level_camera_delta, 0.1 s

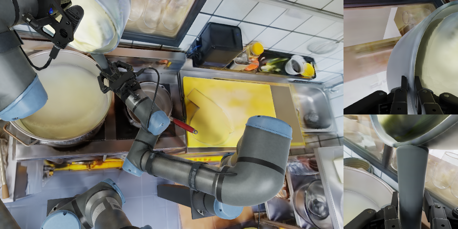R -23 721 390, -63 24 74, 70 -24 67, 35. L -78 419 411, 42 49 77, -39 86 -33, 11. Camera 1036, 30 91 29, 95 -31 0

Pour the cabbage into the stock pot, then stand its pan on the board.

R497499512506498499465 L494496492507498499490
